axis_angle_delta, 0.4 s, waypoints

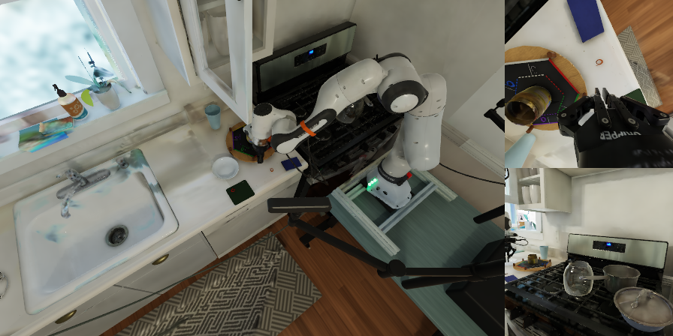R 486 -392 83, 0 0 -100, 56 83 0, 13. Camera 867 132 1056, -28 -44 -85, -84 54 0

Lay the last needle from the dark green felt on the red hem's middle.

position: 11.2 2.0 -3.3; rotation: -0.01 0.01 1.00 30.0; gripper: 1.3
